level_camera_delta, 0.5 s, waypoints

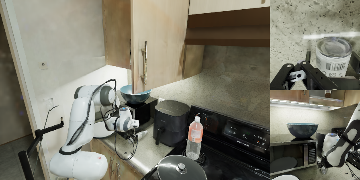R -20 837 1065, 19 97 17, -67 0 74, 70. Camera 858, 0 33 94, 100 0 0

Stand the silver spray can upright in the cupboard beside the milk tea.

R500497500500499500504
